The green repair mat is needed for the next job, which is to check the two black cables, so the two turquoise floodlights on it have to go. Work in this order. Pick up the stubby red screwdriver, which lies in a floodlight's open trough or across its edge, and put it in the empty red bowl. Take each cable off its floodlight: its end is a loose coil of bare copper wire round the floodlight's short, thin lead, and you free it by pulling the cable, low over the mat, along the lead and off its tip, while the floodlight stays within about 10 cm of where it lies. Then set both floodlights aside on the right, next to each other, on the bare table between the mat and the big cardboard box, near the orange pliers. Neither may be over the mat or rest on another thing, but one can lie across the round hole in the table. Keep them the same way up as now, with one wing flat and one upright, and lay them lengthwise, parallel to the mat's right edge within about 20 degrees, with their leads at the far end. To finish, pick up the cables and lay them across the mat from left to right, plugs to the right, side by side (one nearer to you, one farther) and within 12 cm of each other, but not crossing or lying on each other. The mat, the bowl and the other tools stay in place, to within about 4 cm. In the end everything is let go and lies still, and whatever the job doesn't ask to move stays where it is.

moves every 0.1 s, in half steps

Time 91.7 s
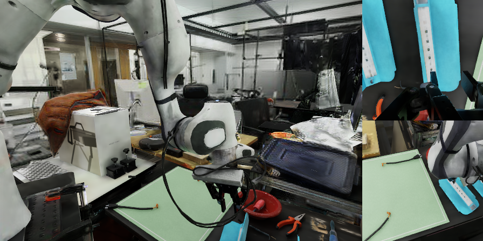C513 R532605384512599497417512555038e458454360

R413488526503534506500
R421494525504534501500
R425494524504538501500
R418494529504540501500
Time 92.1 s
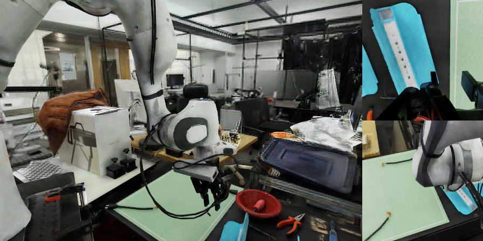C513 R519604390509600497426509567038e453449364

R433494525502534502500
R432492529502534500500
R430490531504536499500
R422492535504540499500
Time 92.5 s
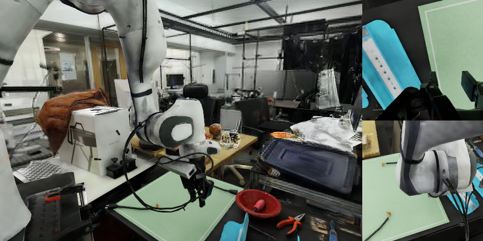C513 R508605395508600497436507577038e449446369

R437492526502532500500
R436492528502534500500
R434490529502536502500
R424492534504540501500
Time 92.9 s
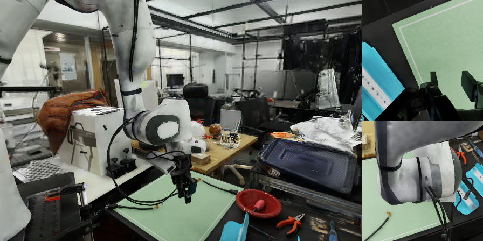C513 R497604400507600498448505585038e444444374

R440492528502534500500
R438492528502534500500
R434492531502536500500
R427492536502540502500
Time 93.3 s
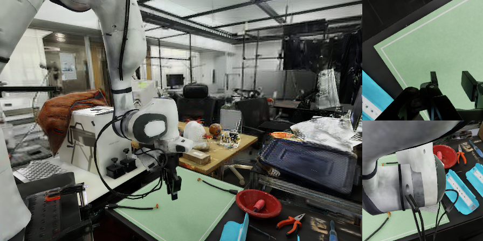C513 R486604406505600498461504592038e439442379

R442492528502532500500
R440492530502534500500
R436492530502536500500
R429494536502540502500
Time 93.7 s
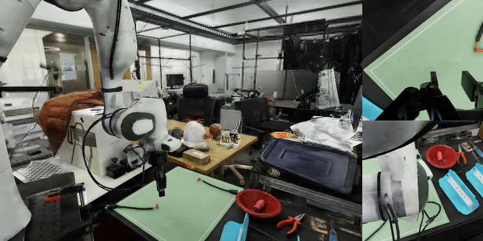C513 R475604411504600499475502597038e434441383

R442494530502532500500
R439492534502534500500
R435494537502536502500
R425494540502540502500
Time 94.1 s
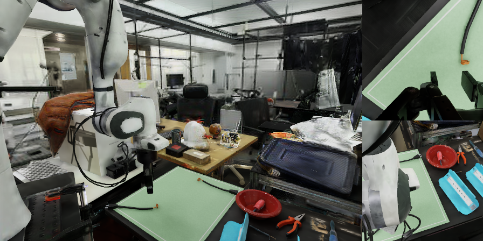C513 R465604416503600499489501599038e429440387

R439494534502532502500
R437498536502534502500
R435504537502536502500
R435508539502536502500
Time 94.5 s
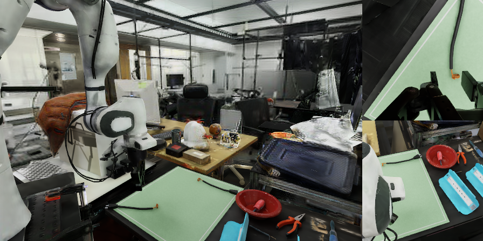C513 R455604421502600499503501600038e424439390

R439508536502532502500
R452520530502526502500
R469528521502522500500
R480534515500520500500
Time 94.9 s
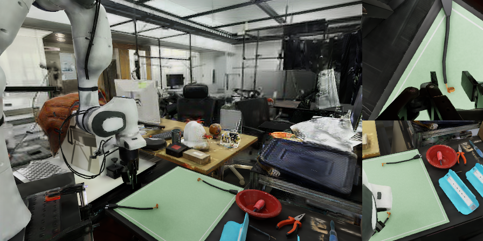C513 R447605425501600501512499599038e420440393

R488538512500516500500
R490536514500514500500
R493534517500514500500
R495534519500514500500
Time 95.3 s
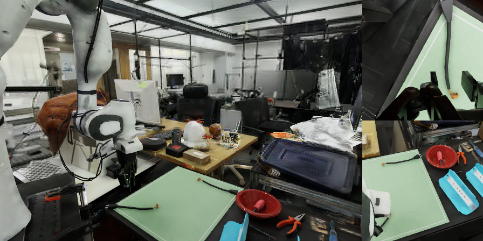C513 R444608425501600500516500599038e421442395

R495532521500512500500
R495532521500512500500
R499528520500510500500
R501524518500510500500
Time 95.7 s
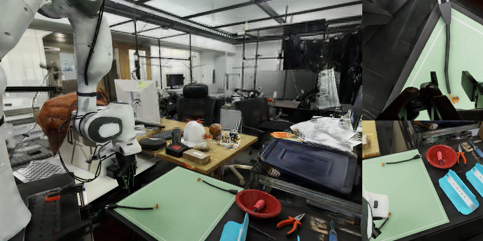C513 R443610425501600500517500598038e421443396

R504520515500510500500
R504518515500510500500
R504518515500508500500
R504518515500508500500
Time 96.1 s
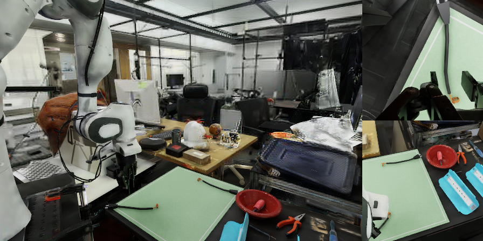C513 R443611426501600500519499598038e421444397

R502516514500506500500
R501512508
R501508504
hold
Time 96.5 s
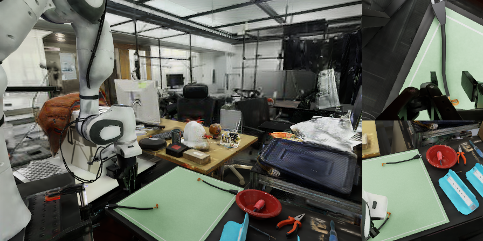C513 R443613427501600500521500598038e422446399

hold
R500496500
R500494498
R500494498
R500494498
R500496498
R500496498
R500496498
R500496498
R500496498
R500496498
R500496498
R500496498
R500496498
R499496496
R499498496
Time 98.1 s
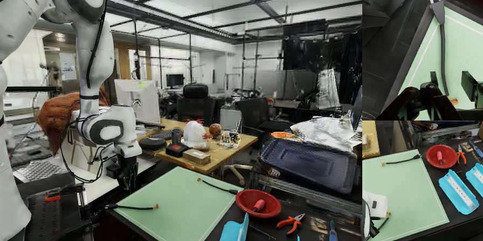C513 R444613428501600500522499598038e422446399

hold
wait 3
R491528506
R482556511
R478564512
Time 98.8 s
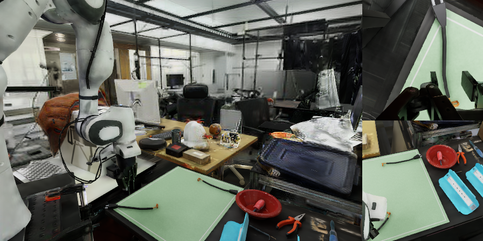C513 R442614427501600500521500598038e422447400

R480580515
R486584516
R493584517
R495578517
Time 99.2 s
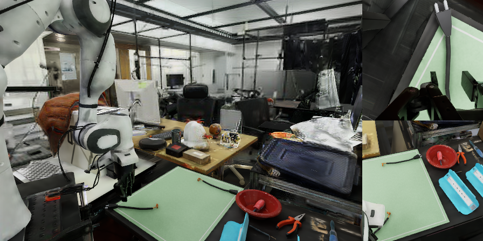C513 R439622428501600500520500598038e424454404

R497568517
R499554516
R500548514
R500544514
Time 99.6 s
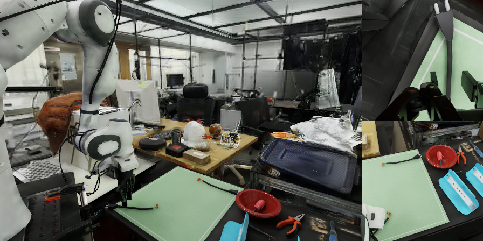C513 R439627428501600500520500598038e425459407

R500542512
R500544510
R500544510
R501542508
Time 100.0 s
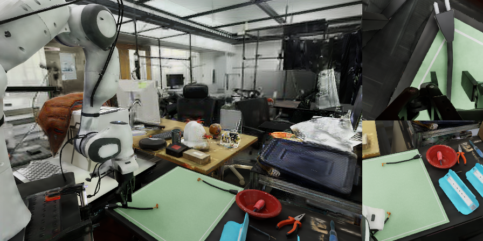C513 R439630429501600500520500598038e425462408

R501536508
R501530508
R501526508
R501524508
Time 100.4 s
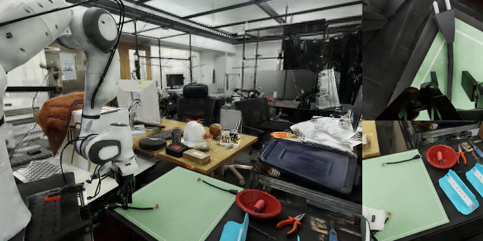C513 R439631429501600500520500598038e426464409

R499520506
R501516504
R500510502
hold
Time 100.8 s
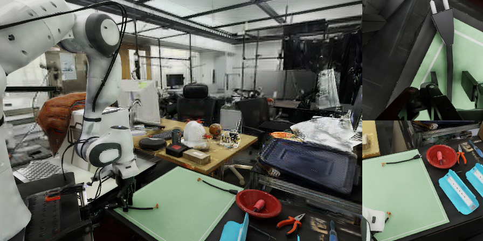C513 R439634430501600500521500598038e427466409

hold
R500494500
R498494500
R498494500
R498494498
R500494498
R500494498
R500494498
R500494498
R500494498
R500494498
R500496498
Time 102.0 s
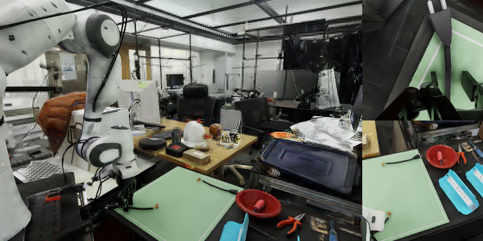C513 R439634430501600501522499598038e427467409

R497496496
R497498496
R497498496
hold
